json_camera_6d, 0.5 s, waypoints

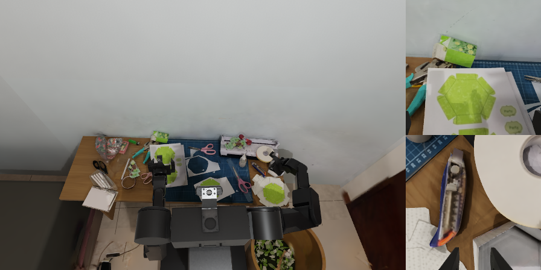R 429 202 1424, -38 19 91, 70 -59 41, 26. L -232 146 1315, -6 -56 83, 100 -2 5, 99. Camera 1354, 2 -57 -82
{"right": {"position": [0.429, 0.202, 1.424], "rotation": [-0.610, -0.788, -0.088, 0.698, -0.587, 0.411], "gripper": 0.026}, "left": {"position": [-0.232, 0.146, 1.315], "rotation": [0.010, -0.831, -0.556, 0.998, -0.025, 0.055], "gripper": 0.099}}

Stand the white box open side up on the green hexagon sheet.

{"right": {"position": [0.432, 0.222, 1.448], "rotation": [-0.604, -0.793, -0.078, 0.704, -0.577, 0.414], "gripper": 0.027}, "left": {"position": [-0.232, 0.146, 1.315], "rotation": [0.010, -0.831, -0.556, 0.998, -0.025, 0.055], "gripper": 0.099}}
